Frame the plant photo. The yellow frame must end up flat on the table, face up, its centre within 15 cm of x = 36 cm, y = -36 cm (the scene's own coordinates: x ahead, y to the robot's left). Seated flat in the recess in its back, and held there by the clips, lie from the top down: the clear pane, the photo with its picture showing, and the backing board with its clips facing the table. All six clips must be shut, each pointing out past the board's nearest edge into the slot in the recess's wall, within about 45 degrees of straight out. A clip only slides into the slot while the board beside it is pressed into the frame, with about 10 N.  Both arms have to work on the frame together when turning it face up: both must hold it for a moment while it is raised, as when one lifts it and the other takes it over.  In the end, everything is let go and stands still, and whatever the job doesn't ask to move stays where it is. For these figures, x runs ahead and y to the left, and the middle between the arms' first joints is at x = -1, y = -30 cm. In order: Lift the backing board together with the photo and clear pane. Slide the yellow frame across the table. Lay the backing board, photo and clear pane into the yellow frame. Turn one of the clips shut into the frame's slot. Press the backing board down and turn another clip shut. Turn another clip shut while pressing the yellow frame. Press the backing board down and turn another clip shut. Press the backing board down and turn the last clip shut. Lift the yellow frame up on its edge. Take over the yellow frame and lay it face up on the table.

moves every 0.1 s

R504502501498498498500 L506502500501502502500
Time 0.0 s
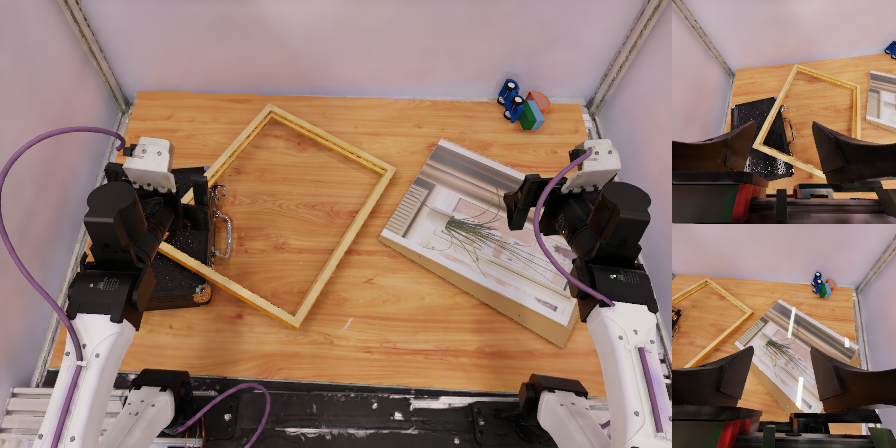C559 R576679377483529594598510515092 L431670375510526596599508488092

R507505502497496496500 L513503499502503505500
R514509503493492491490 L526506499504506510500
R519508505492488487490 L536504499508509515500
R513501504495487489492 L526498500509506513500
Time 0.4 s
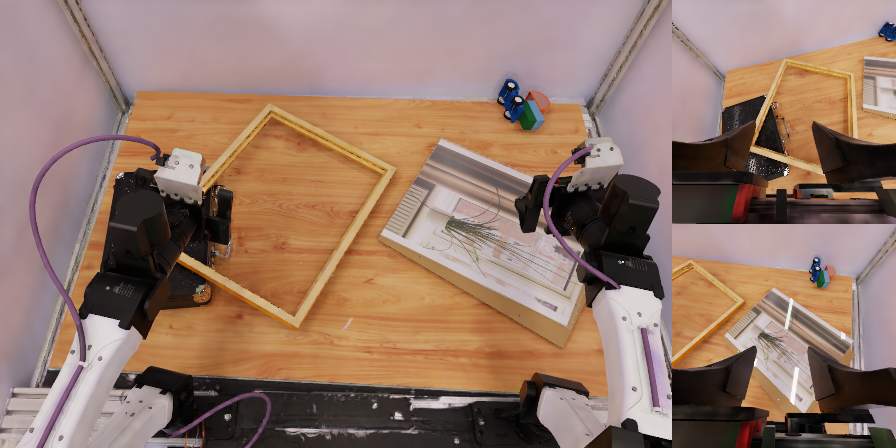C559 R582684378483540590598506517082 L441676373518528594596516477092

R511501503495484488492 L523496502511505515500
R511505502493482487492 L525493503513505516500
R509503502495484489494 L520493503512503513500
R512505503494484487492 L527495503512505514500
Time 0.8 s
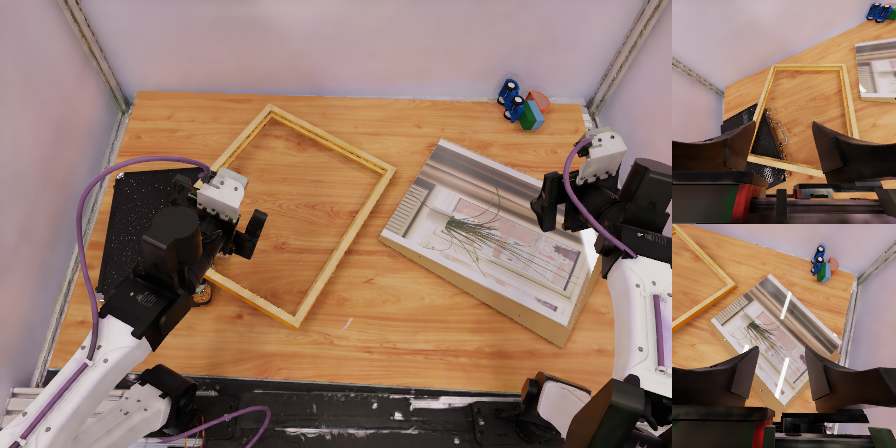C559 R588687379478548585597498526075 L451678371523525594591529469092

R512508501492483487492 L527495504512504515500
R510503502494485489495 L521495505511503512500
R514506502493484488492 L528496503511506513500
R514509499492483487493 L528497503512506514500
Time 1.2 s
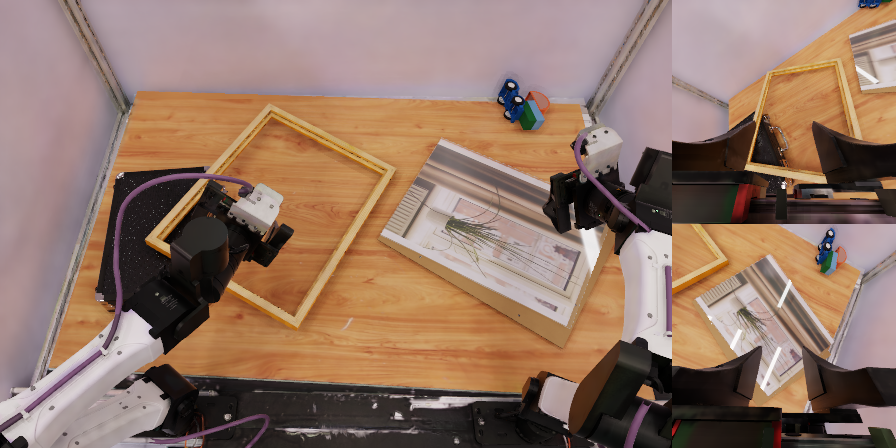C559 R593691380475560576592490538063 L460681371528522593582545465092

R510505500494485490494 L523493503511504511500
R513507501492485489492 L531496502511507513500
R514509500491484488492 L531495503512506514500
R512505501493486490495 L525494503511505511500
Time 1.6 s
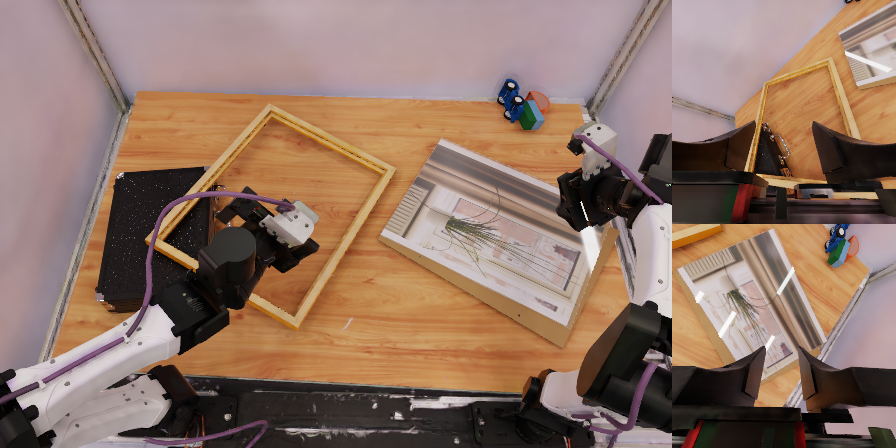C559 R598694381473568568586485549053 L468683371533520592573557462092

R516509500492486489492 L531497501511507512500
R518511497490485488493 L531496502512507513500
R516507499492488489494 L527494502510505510500
R519509499491487488492 L532497501510507512500
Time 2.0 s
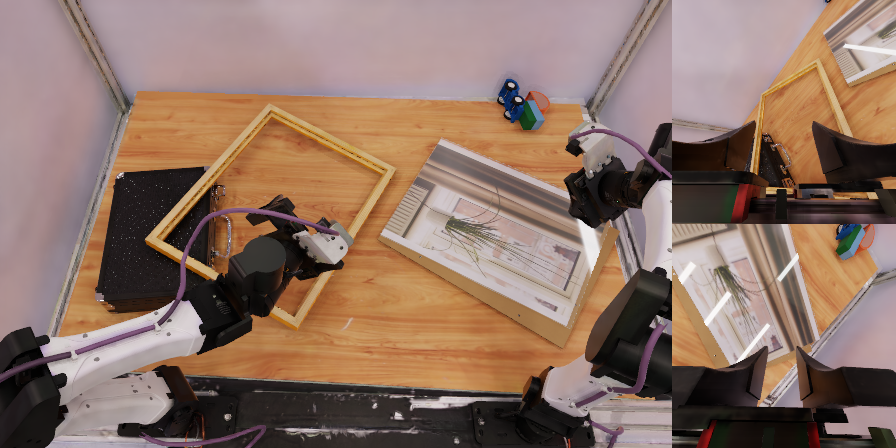C559 R604698382473577558577481561044 L480687370539520590557571459092

R519511497489486487492 L533495501511508512500
R516507498491488489495 L529492501510507509500
R519510499490487488492 L534493501511508511500
R520511496489487488492 L537489502512508511500
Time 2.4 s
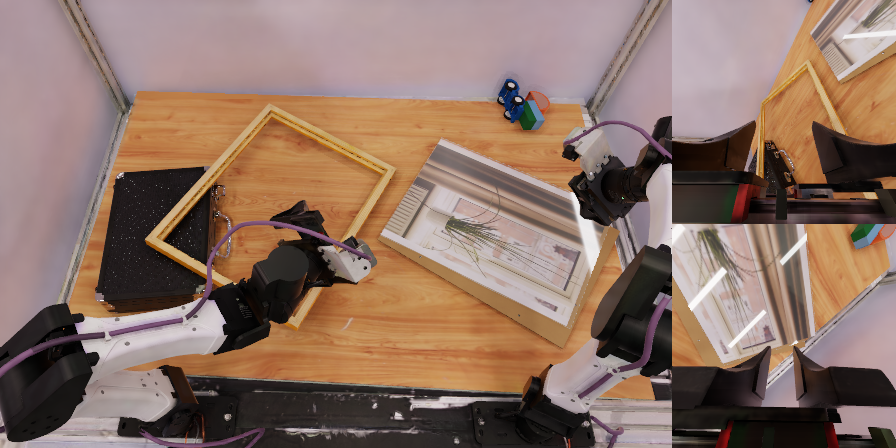C559 R609701383476584549569479570036 L487691368544522587544579458092

R517507497491489490494 L533486503511507507500
R519509498490488489492 L538486503511508508500
R519510496489488489493 L540483503512508507500
R518507498490489490495 L540482502511508505500
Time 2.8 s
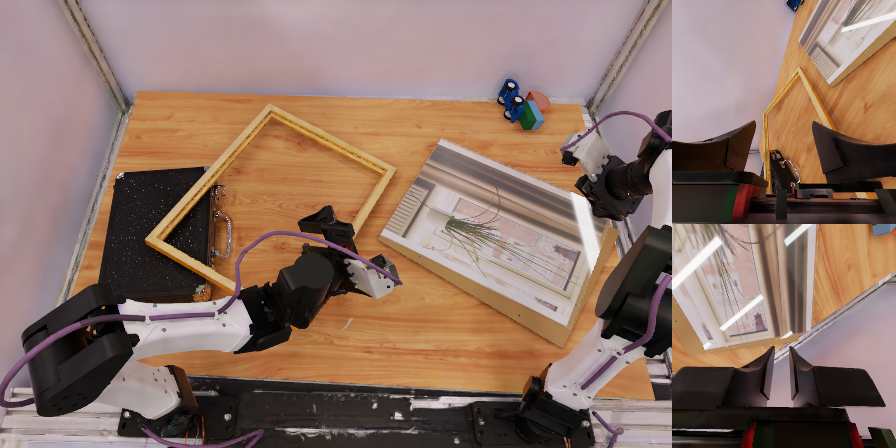C559 R616705384481591537557479579024 L498696367549524584526588460092

R518508497490489490492 L542490501511508506500
R517508496489488490492 L541493500511508507500
R518508497489488489495 L546496500511508507500
R519509498489488489493 L548498499510509507500
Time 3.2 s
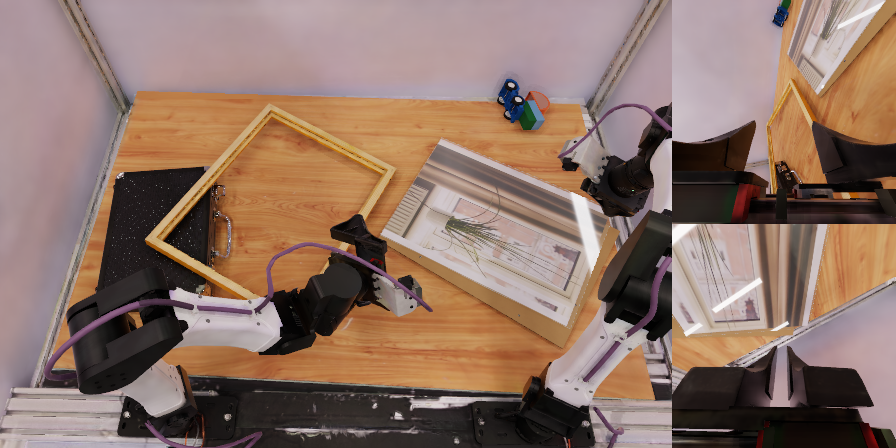C559 R622708385488595528547481586015 L509702366554526580510592463092

R518510496488488489493 L549497499511509507500
R518509496488488489495 L548496500511508507500
R519509497488488489500 L550497499510509507500
R519509497488488489500 L550499499510509507500
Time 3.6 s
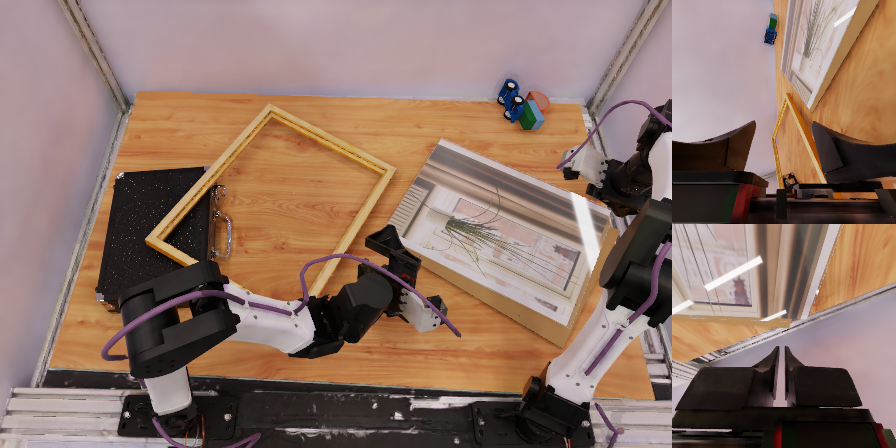C559 R628712386497598518537484591009 L522708364558529576495595468092

R518509497488488489500 L549500498510509507500
R516515496490490492491 L544504498509508506500
R513519496492492494491 L539505498507507504500
R510521497495494497500 L533503499506506502500
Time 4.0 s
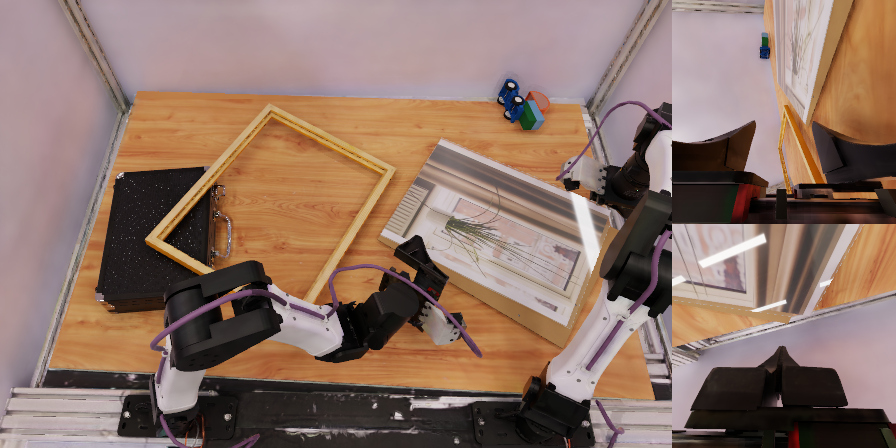C559 R633716386503599511529489595000 L532715363560531574482595474092

R509521497496495498500 L529499500505505499500
R507521497496496499500 L526495500505504498500
R505517497496497499500 L522491500504503496500
R504515496497498500500 L520491500504503495500
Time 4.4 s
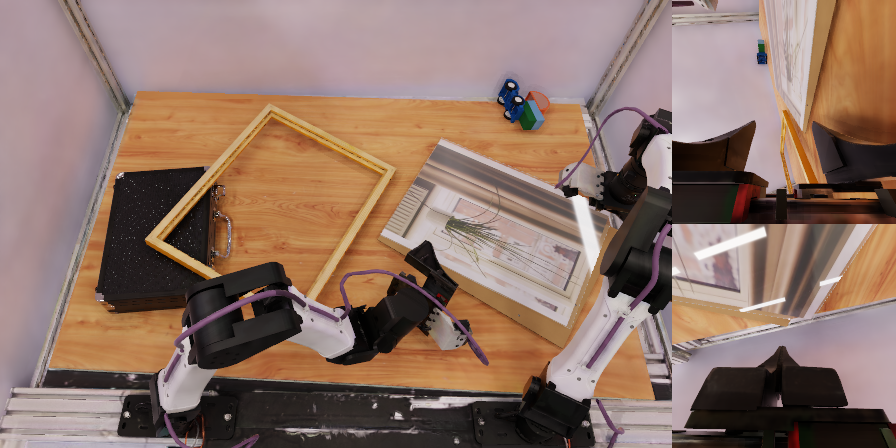C559 R635721386505599509525490596000 L536719363560532573478595477092

R503514495497498500500 L518491500503502495500
R502515494497499501500 L517492501503502495500
R502516495497499501500 L517493500503502495500
R502517495497499501500 L516493500502502494500
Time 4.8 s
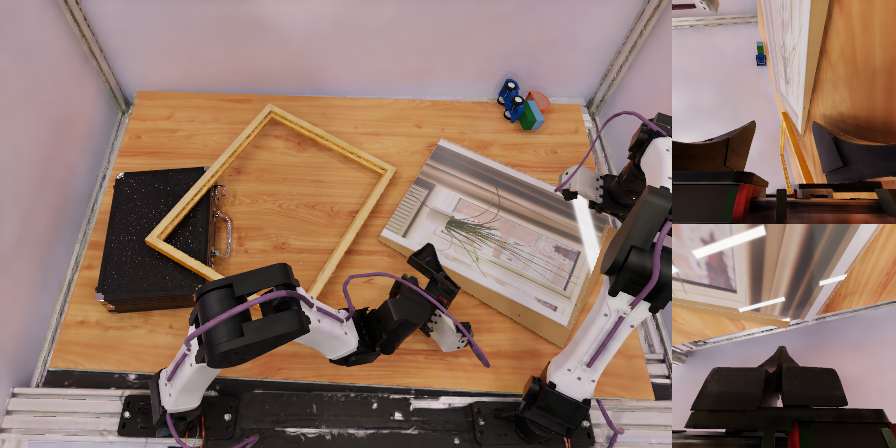C559 R636723386505599509525490596000 L537721363560532573477595477092

R502516494497499501500 L516493500502502494500
R501513494497499501500 L516490500502502494500
R501509494497499501500 L515487500502502494500
R500507495497499501500 L515486500503501494500
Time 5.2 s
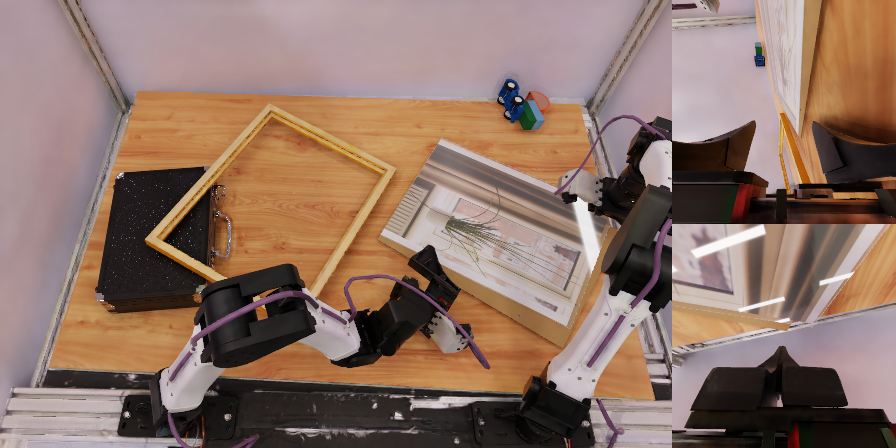C559 R637725386506599509525489596000 L537723363561532573477595478092

R499507494497499501500 L514485500503501494500
R499507494497499502500 L514485500502501494500
R499507494497499502500 L513486500502502494500
R499506494497499502500 L511487501502501495500
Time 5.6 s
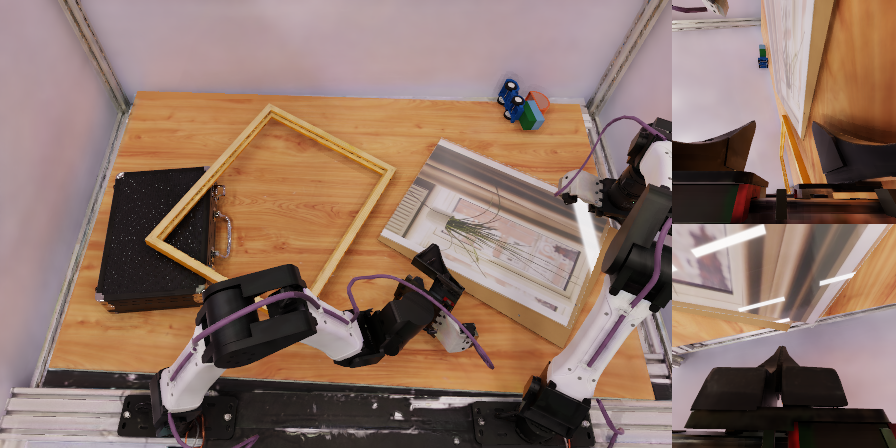C559 R637725386506599509525490596000 L539721363562530573479595478092

R498504495 L507492500501501497500
R497502496 L503498500
R497501497
R497501497
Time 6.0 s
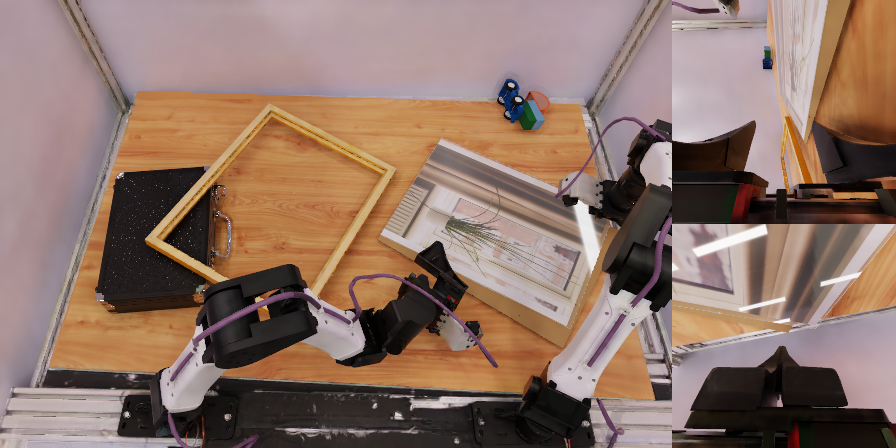C559 R637727386505600508524491597000 L541719363563527573482596480092

R497500498
R498499499
R498499500
hold
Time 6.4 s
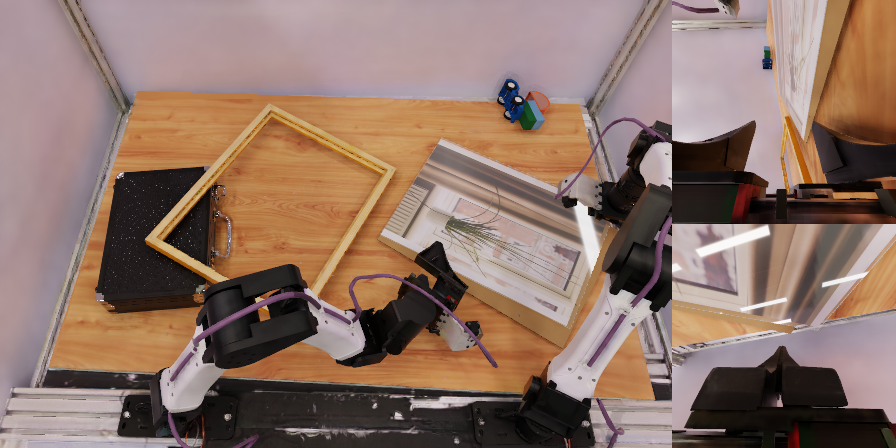C559 R637727385504600507524492597000 L541719363563527573482596480092

R499498501
R500498501
R500498501
R500499501
R500498502
R500498501
R501499501
R501498501
R501498501
R500498501
R500502501
R500506502499501500500 L500502500
R499512500497501501500 L501504500
R499518499496501502500 L501506500
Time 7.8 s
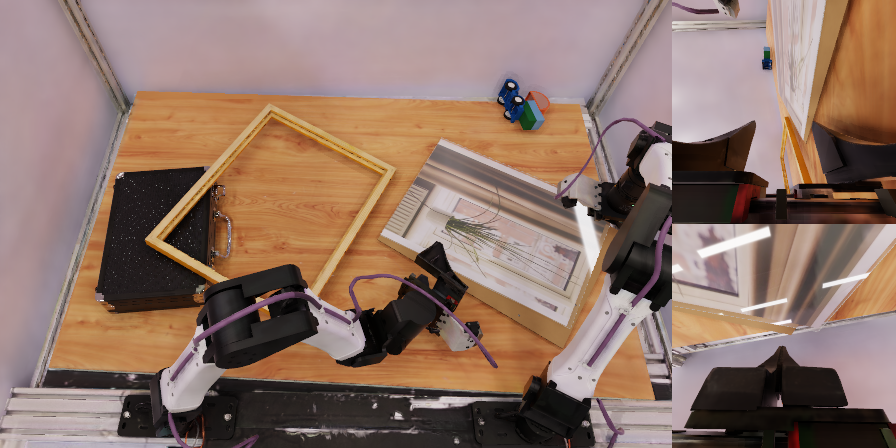C559 R636728385503600506524493597000 L541720363563528573482596479092

R499521498495501502500 L502506501
R499520498495501502500 L503505501500499499500
R499516498496501501500 L504502501
R500513498497501501500 L505500502
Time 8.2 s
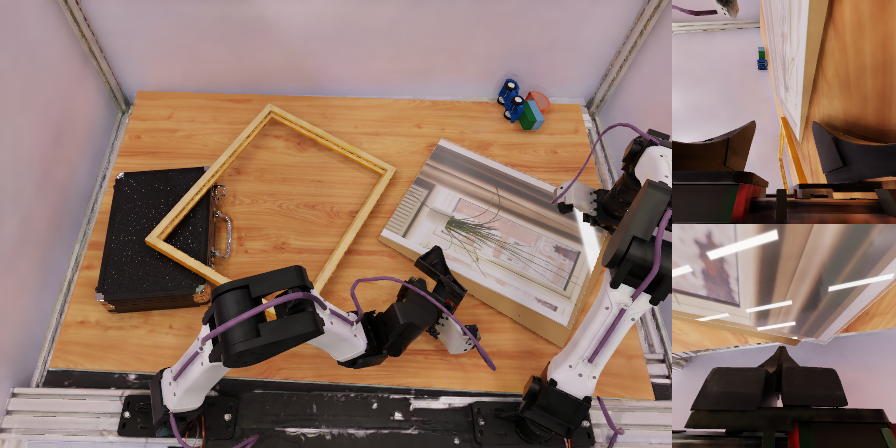C559 R636733384501600501524499597000 L541723363562530572479595479092

R499514497497501502500 L505498502501498497500
R497516496496501503500 L505497502502498497500
R494521493495501504500 L505497502502498496500
R491523491494501505500 L505496501501498496500
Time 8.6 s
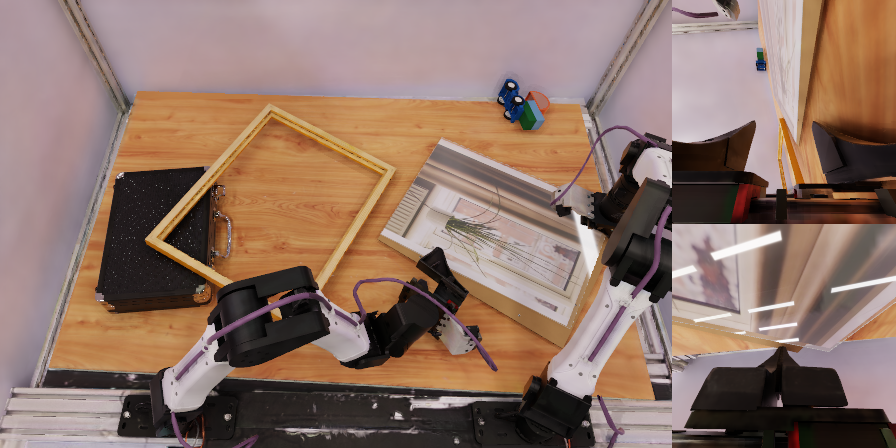C559 R635736383499600499524501597000 L542725363562530572479595479092

R491521491494501505500 L504496500501498497500
R490525489494501506500 L503497500501498497500
R489527487493501507500 L502498500501498498500
R488529486492501507500 L502498500501498498500
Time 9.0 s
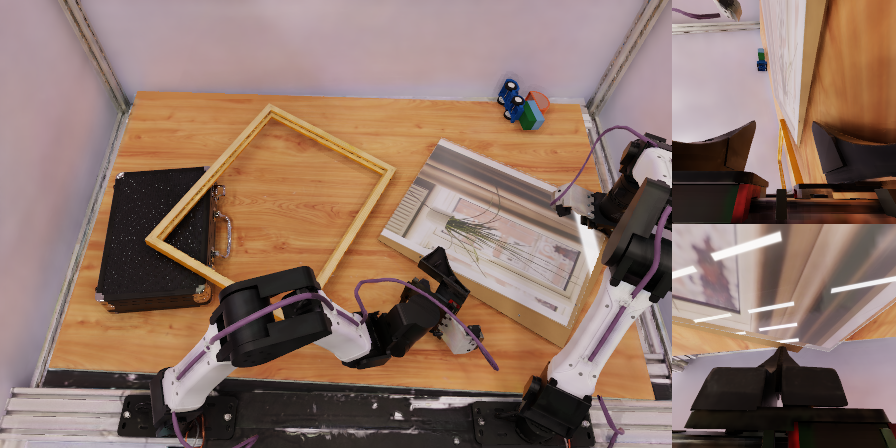C559 R635736383499600499524501597000 L543725363563529572480596479091

R486532485492501508500 L501499500501498498500
R485534484491501509500
R484536482490501509500 L501500500
R484536482490501509500
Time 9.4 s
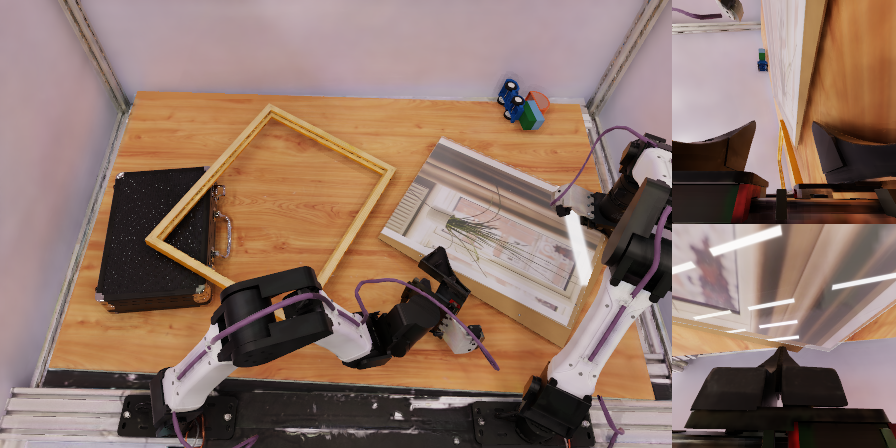C559 R635736383499600499524501597000 L543725363563528573481596479091

R484535482490501509500
R484534482491501509500 L500502499
R484533482491501509500
R484533482491501509500
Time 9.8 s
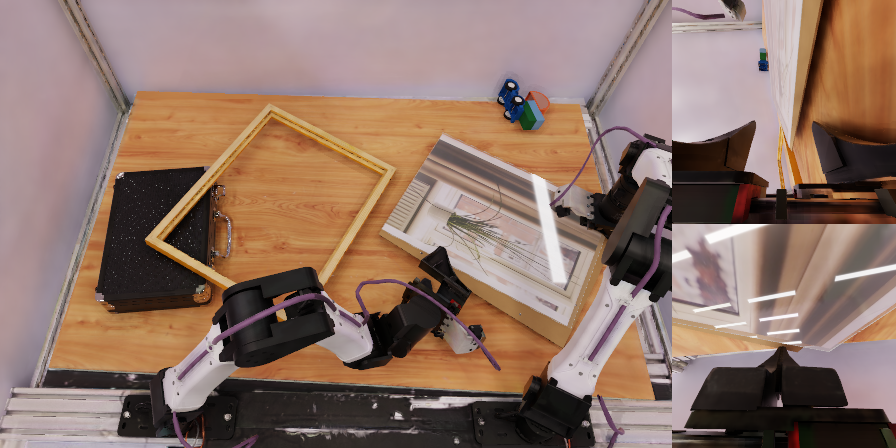C559 R635737383499600499524501597000 L543725364563527573482596480091

R484533482491501509500 L499502499
R484533482491501509500 L499502499
R484533482491501509500 L499502500
R484533482491501509500 L499502500
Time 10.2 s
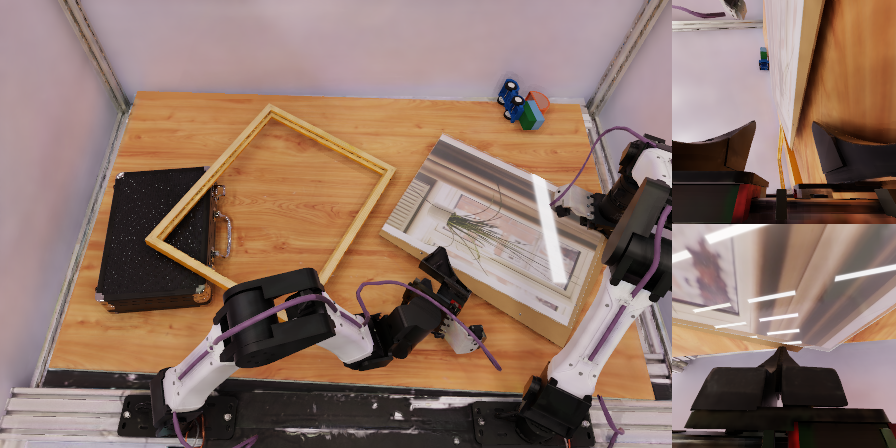C559 R635737383499600499524501597000 L543724363562527574482596480091

R484533482491501509500 L500502500
R484533482491501509500 L499502500
R484533482491501509500 L500502500
R484533482491501509500 L499502500
R484533482491501509500 L499502500
R484533482491501509500 L500502500
R484533482491501509500 L500502500
R484533482491501509500 L500502500
R484533482491501509500 L500502500
R483533482491501509500 L499502500
R483533482491501509500
R484533482491501509500 L500502499
R484533482491501509500 L499502499
R484533482491501509500
R484533482491501509500
R484533482491501509500
R484533482491501509500
R484533482491501509500
R484533482491501509500
R484533482491501509500 L508502504
R484533482491501509500 L516501508
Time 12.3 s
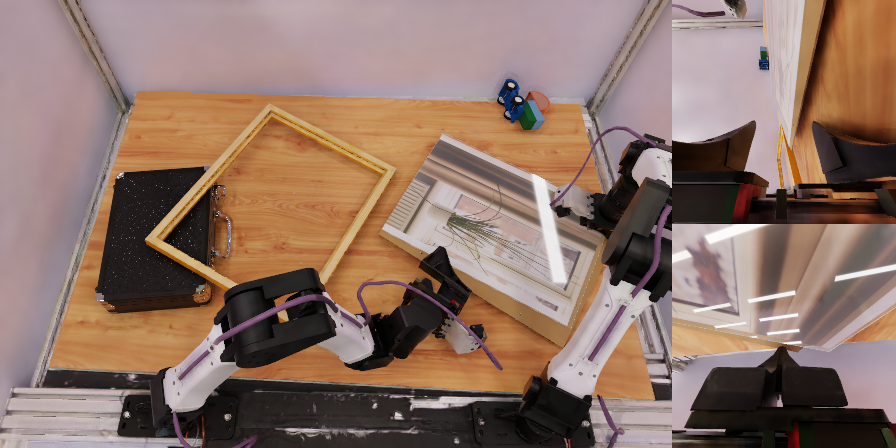C559 R635737383499600499524501597000 L544724364562527574483596480091

R484533482491501509500 L526500513
R484533482491501509500 L530499516
R484533482491501509500 L530498517
R484533482491501509500 L529497517
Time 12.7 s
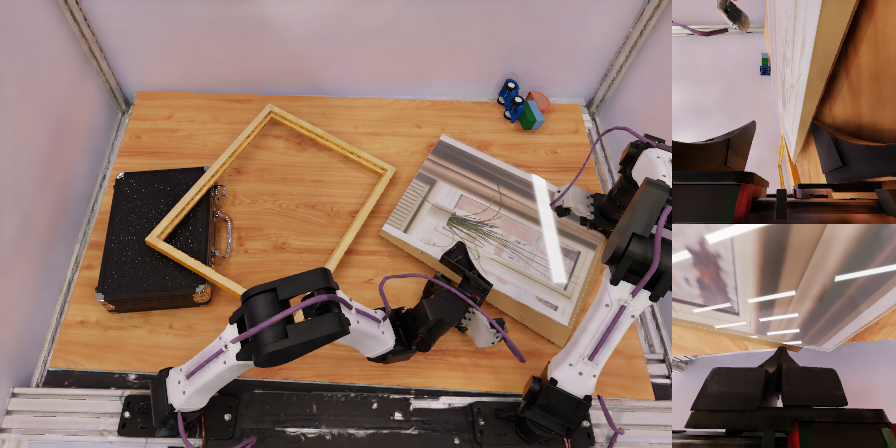C559 R635737383499600499524501597000 L554725367562527574483596479091

R484533482491501509500 L527496516
R484533482491501509500 L525496516
R484533482491501509500 L521496515
R484533482491501509500 L519495516
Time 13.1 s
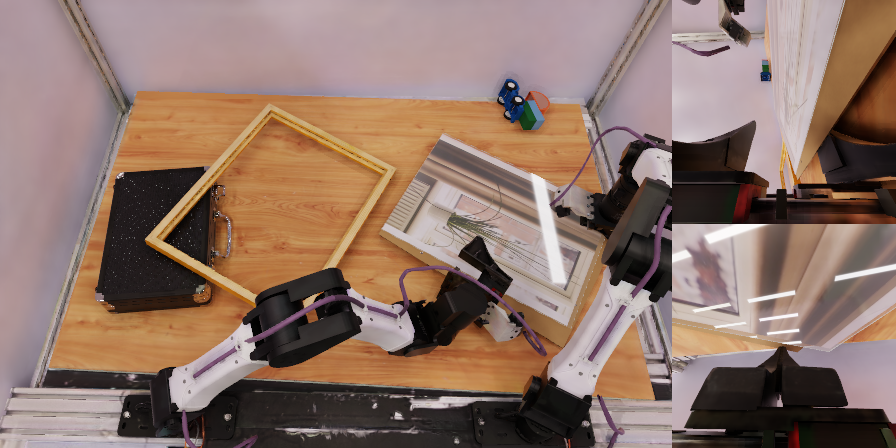C559 R635737383499600499524501597000 L562725369561528574482596479091

R484533482491501509500 L515495515
R483533482491501509500 L515495515
R483533482491501509500 L511495514
R483533482491501509500 L509494513
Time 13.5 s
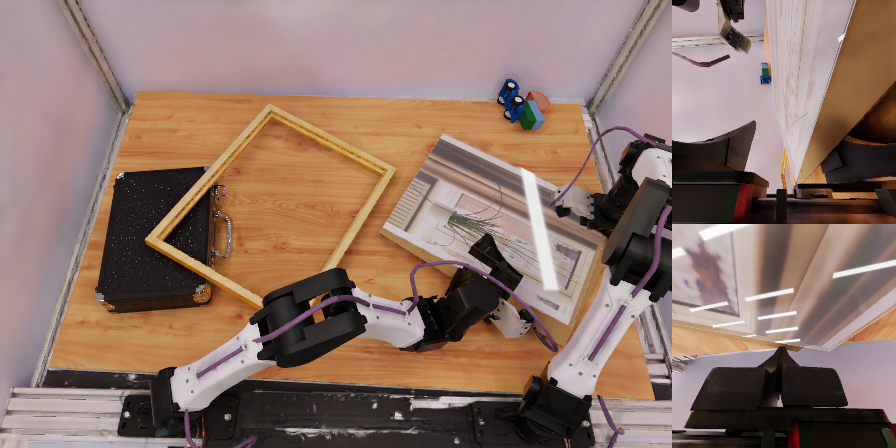C559 R635737383499600499524501597000 L566725371561529574480596478091

R489520488494501506500 L506495511
R494507494497501503500 L504495510
R496503495499501502500 L503494510502500497500
R499493499500501500500 L502495510502500497500
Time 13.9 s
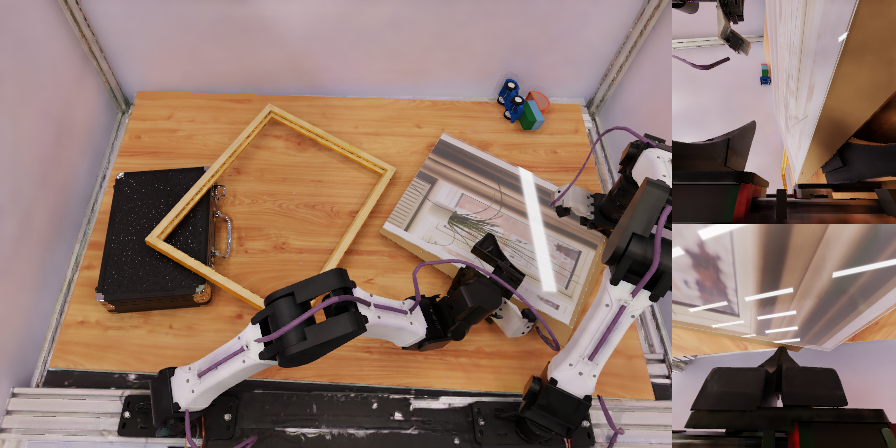C559 R635737383500600499524501597000 L567725371561530574480596478091

R502482502502501498500 L502494510502500497500
R501475498504502498514 L501494510502500497460
R499469492505504497506 L501495509502500497460
R496461484507506497506 L501491508502500497460
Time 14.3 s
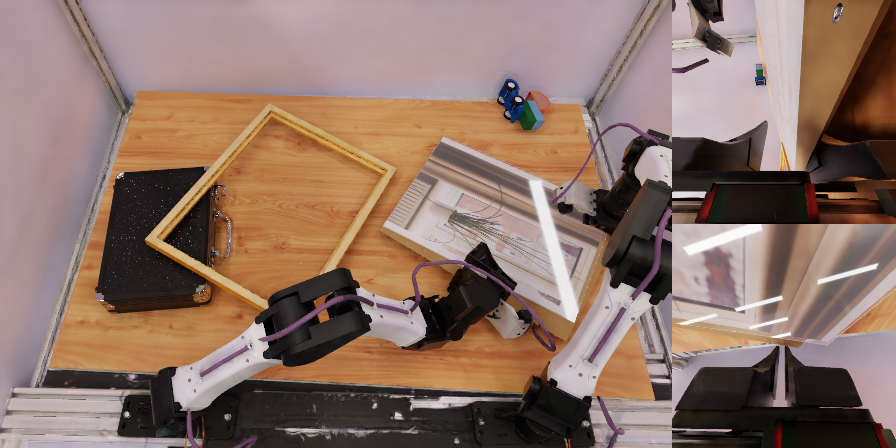C559 R635732383501600502525498597006 L566730372560532573477595477051

R493455478508508497500 L503478506503500494460
R493453477509509497500 L504476503503500494460
R493454477510510497505 L505476501503500494466
R493457475509511498505 L505480500502500495484
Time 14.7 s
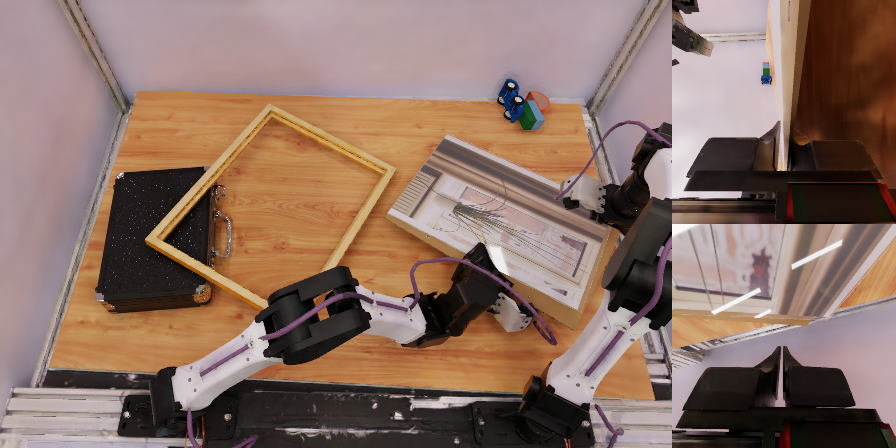C559 R633720379505599510529489595005 L567726374561527574483596479010

R493461474508510498500 L501492498500501501490
R493460474509510498500 L498506496498501505494
R492460473509510499500 L498506496498501505494
R492461473509511499500 L498505496498501504494
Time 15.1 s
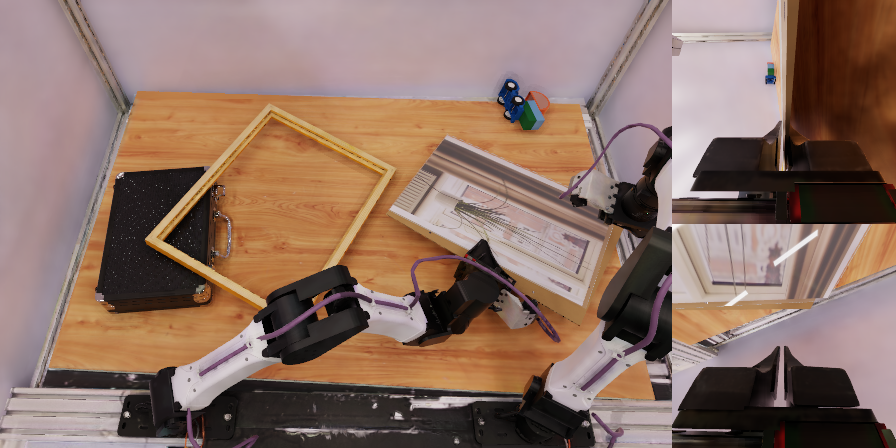C559 R631706371509598519537479591007 L568723374562524575486597480006

R492460474508511499506 L498505497498501504494
R491461474508511499506 L498506498499501503494
R491464473508510499505 L498507498499500503494
R492465474508510499500 L498507499
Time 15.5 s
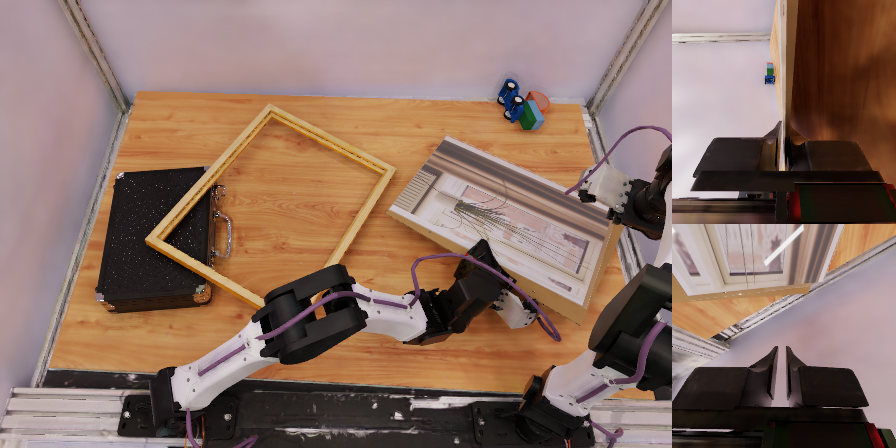C559 R628694364513596526543470585013 L568722374562525574485597480006

R494468477507509499500 L498507499
R494474481506508500500 L498507500
R496478485505507500500 L498507499
R497479489505507500500 L498507499
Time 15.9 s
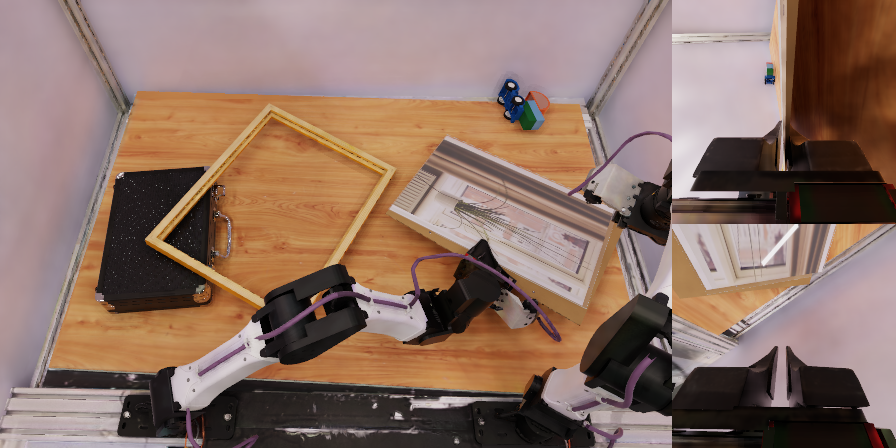C559 R626688358515595529547467582014 L568722374562526574485597479006

R499480493506506499500 L498506500
R500480495506505498505 L498506500
R500482496506505498505 L498506500
R501482497506504498500 L498506500
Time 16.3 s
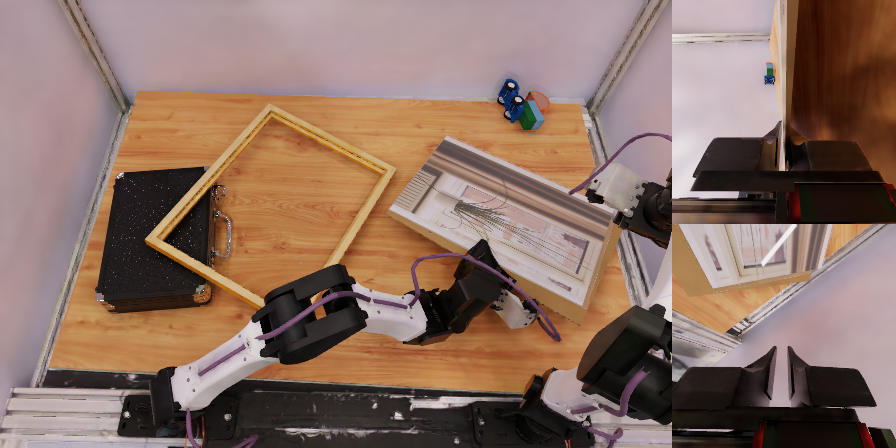C559 R625685356516594530549466580018 L568722374562526574485597479006

R501481497506504498500 L498505500
R502481497506504498500 L498505500
R501482497506504498500 L498505500
R501485499505504498500 L499504500
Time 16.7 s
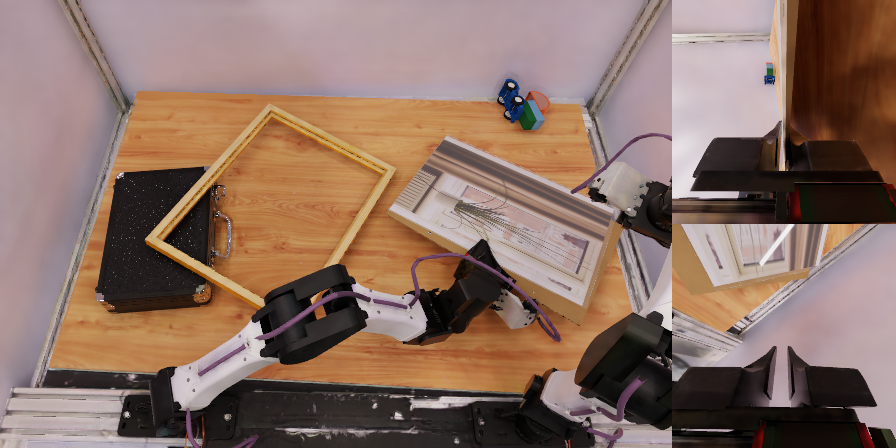C559 R625682355517593532550464579018 L568722374562526574484597479006

R501487500505503499500 L499504500
R502489501504503499500 L499504499
R503490502504503498500 L499503500
R503490502504503498500 L499503500
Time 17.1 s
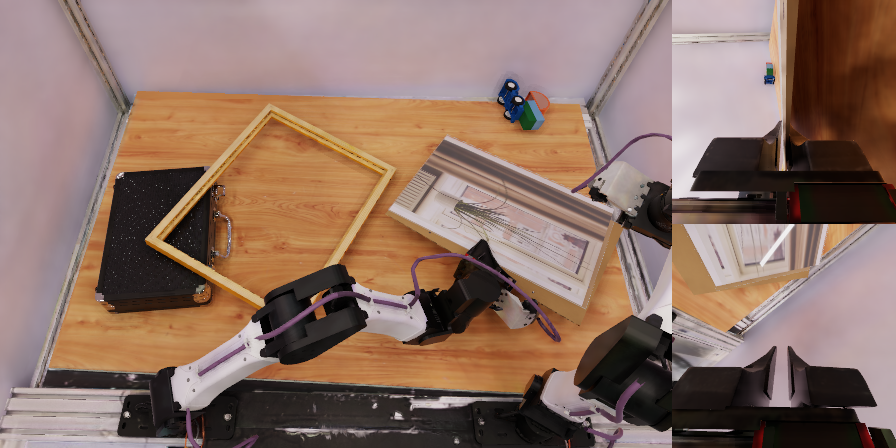C559 R625681354517593532551464578018 L568722374562526574484597479006

R503490503504502498500 L499503500
R503491502504502498500 L499503500
R502493502503501498500 L499503500
R502496501 L499503500
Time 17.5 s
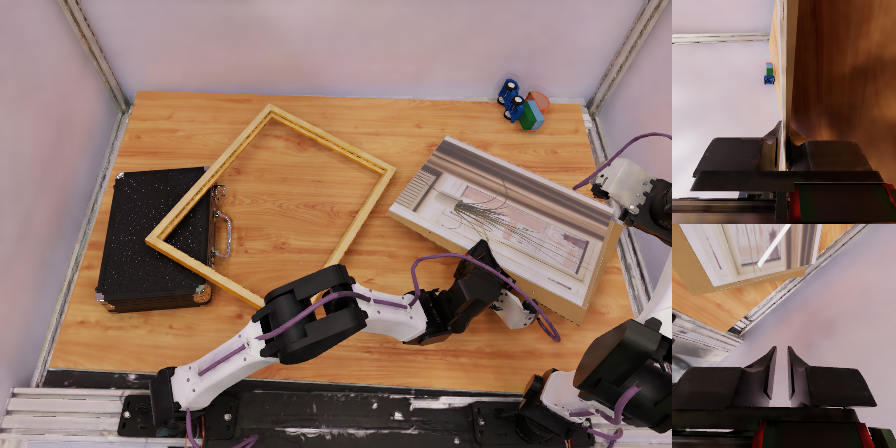C559 R625679354518592534552462576018 L568722374562526574484597479006

R502498502 L499503500
R503499502 L499503500
R503499502 L499503500
R502499502 L500502500
R502500502 L500502500
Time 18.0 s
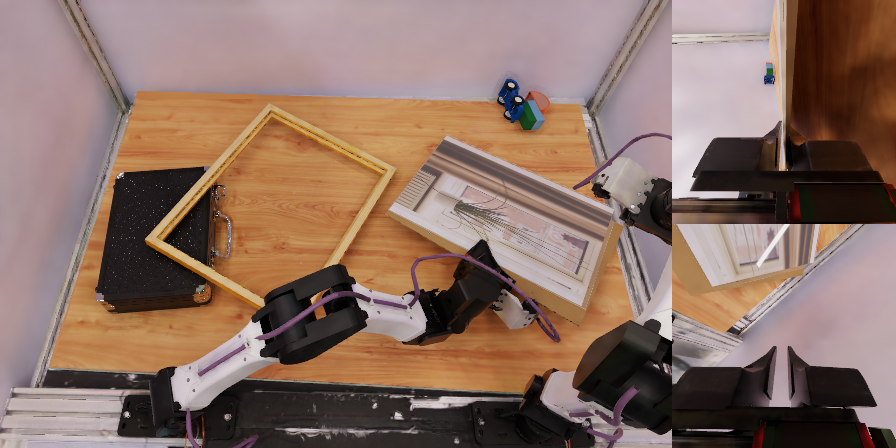C559 R625679354519592535552461576018 L568723374562526574484597480006

R501500502 L500502500
L500502500
L500502500
L500502500
hold
L500502500
hold
L500502500
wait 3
R500501500501503501500 L498497498501500499494
R499501500501505502500 L497492497503500498494
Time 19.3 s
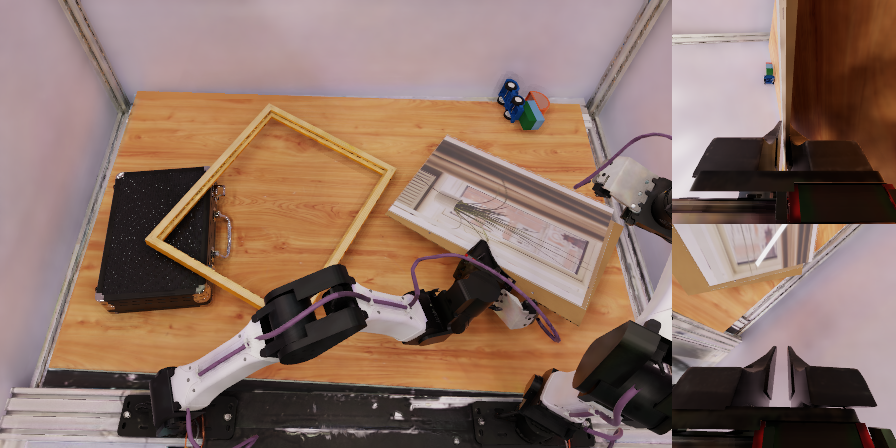C559 R626678354520592535552460575018 L568723374562526574484597480006

R498500500503510505500 L492480493507500495494
R496500500505514506500 L488468490510500492494
R496500500506516507500 L477459488511499491494
R494501501506516507500 L470451487511498489494
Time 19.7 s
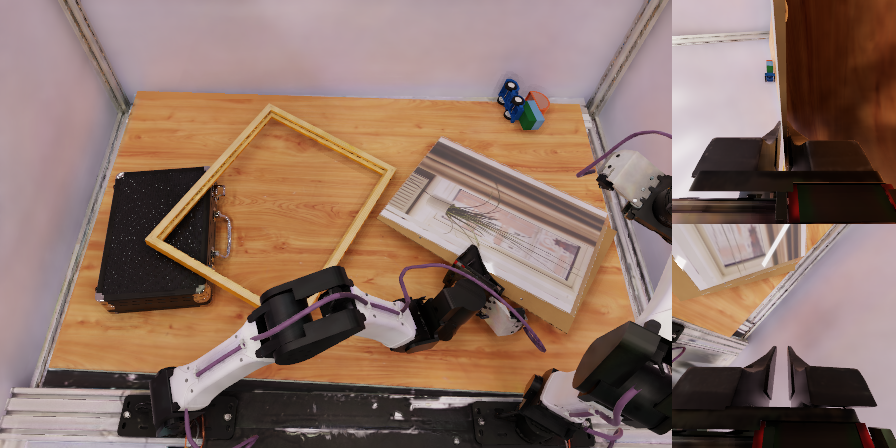C559 R625678354520591536562460567018 L562724371562524574482597484007

R495501500505515507500 L467445489511497487494
R494500501505514507505 L465440491512496485493
R494500501505513507505 L464435493513495483493
R493499502506513506500 L462430494515495482493
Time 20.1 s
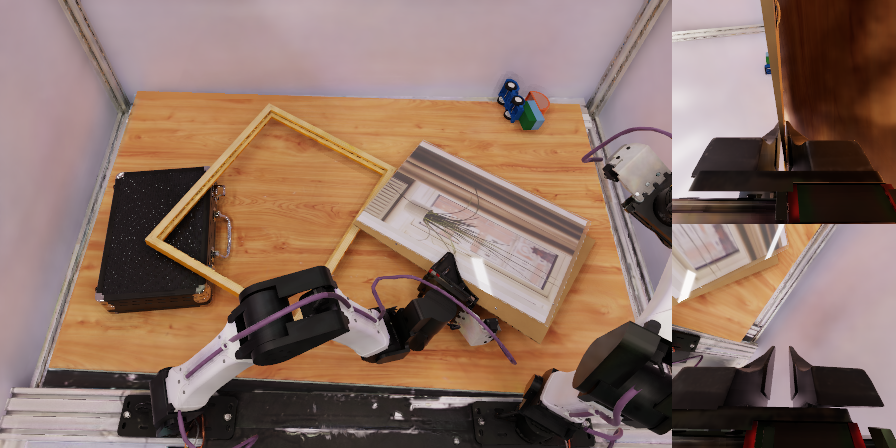C559 R625678354521591537573461556023 L549723367562523575480597486007

R494499502505509505500 L475431498514495481493
R495499503504506504500 L487432502513495480493
R494499502504506504500 L485427504513495477494
R494499503504505503500 L487428504512495477494
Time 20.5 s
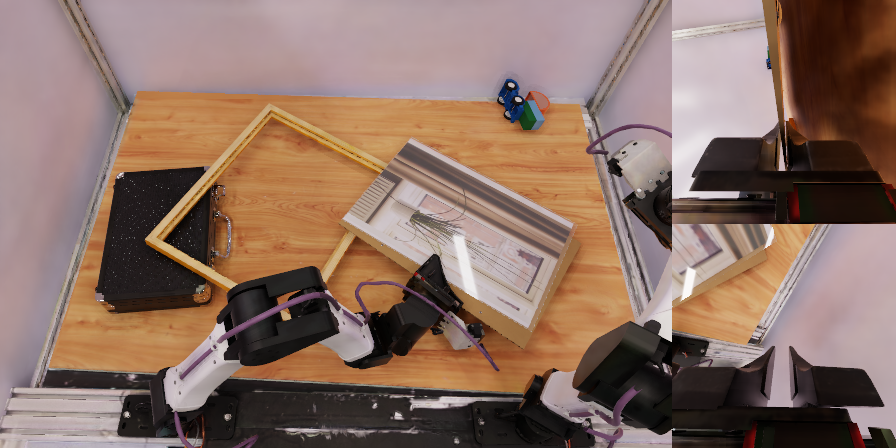C559 R624678354521590537578462549023 L542722365562522576478597489007

R495499503503503503500 L489429504511495477494
R494498503504505503500 L485422504512495475494
R494498503503503503500 L488425505511495474494
R495498503503503502500 L489425505511495474494
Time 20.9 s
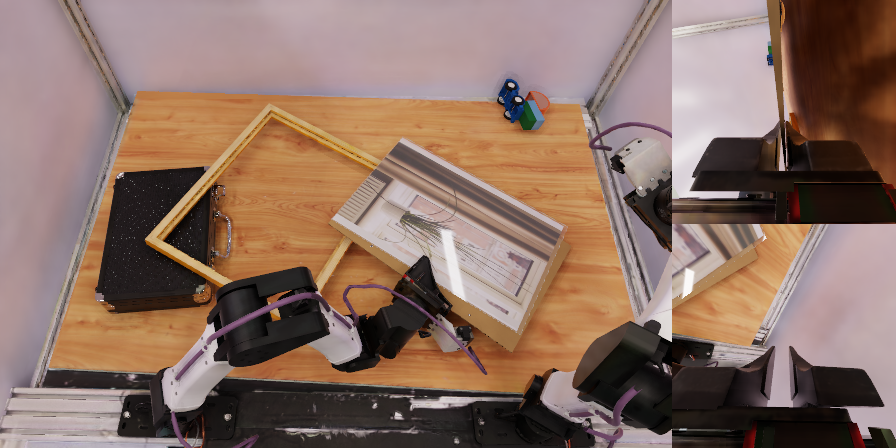C559 R624678354521590538581462545023 L538721364561522576478597490006

R495498503503501502500 L498426507511496474494
R494498503504503503500 L487422506512495473494
R494498503504503502500 L487422506512495473494
R494498503503502502500 L489422506512495472494
